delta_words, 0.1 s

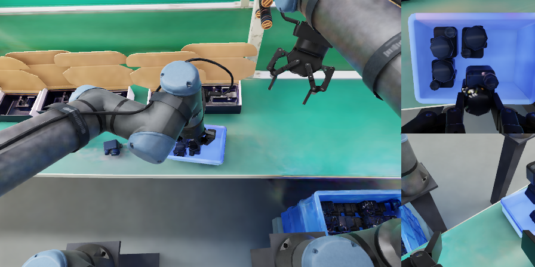R 193 509 357, -37 70 -61, -85 1 53, 87. L -58 650 293, 0 100 1, 99 0 -14, 32. Camera 772, -5 89 45, 100 6 0

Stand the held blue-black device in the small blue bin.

R right 0 open 1 L down 14 near 1 tipaway 0 close 32
